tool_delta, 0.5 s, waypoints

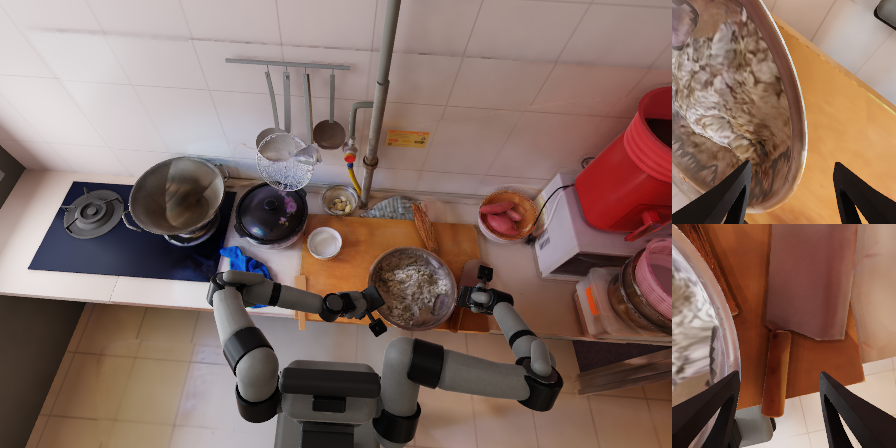R 468 1197 393, 9 94 32, 95 1 -31, 55. L 142 1200 379, 42 88 22, -79 47 -40, 55. Camera 1343, 1 87 49, 100 -2 0

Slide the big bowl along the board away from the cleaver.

R500501499500500500501 L498503556500500500499
